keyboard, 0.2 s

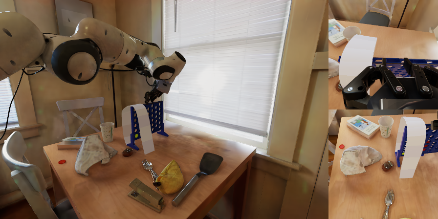R -91 172 957, -49 71 51, 66 -8 75, 44. Camera 434, 0 23 97, 100 0 0

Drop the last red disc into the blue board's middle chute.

> a1 r2 s2
